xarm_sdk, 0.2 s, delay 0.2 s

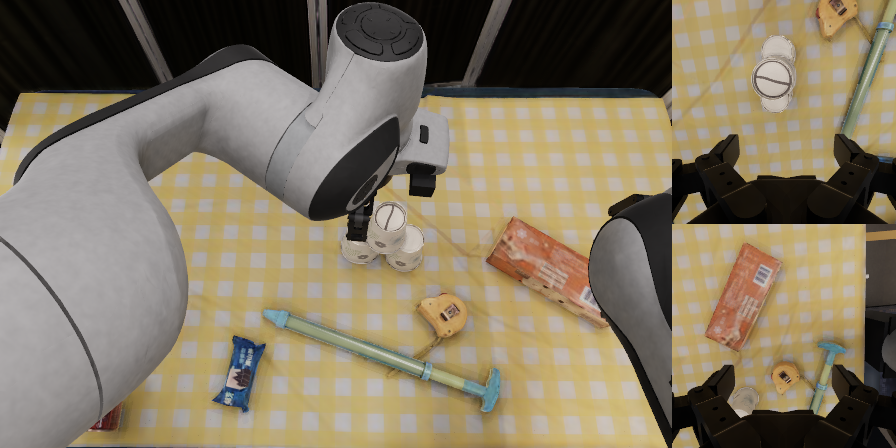R 333 -329 295, -1 0 -100, -100 3 1, 85. L 431 -22 248, 0 1 -100, -100 2 0, 85. Camera 150 -12 872, 37 3 -93, 8 -100 0
right.set_servo_cartesian([333.0, -328.6, 294.9, 179.7, -0.1, -91.6])
right.set_gripper_position(849)
left.set_servo_cartesian([431.0, -21.8, 248.5, -179.9, 0.4, -91.2])
left.set_gripper_position(846)

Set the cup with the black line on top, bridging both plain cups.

left.set_servo_cartesian([428.4, -9.9, 253.2, -180.0, 0.1, -91.3])
left.set_gripper_position(850)
